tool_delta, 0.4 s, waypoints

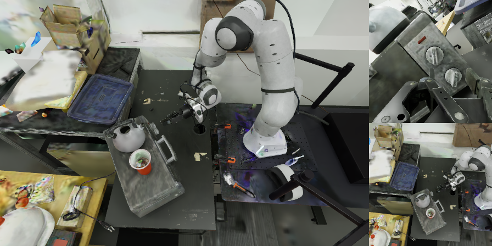R -113 831 563, -88 11 -47, -28 67 69, 52. Camera 950, 0 83 56, 100 0 0

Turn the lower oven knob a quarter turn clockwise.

R470521508504502504499
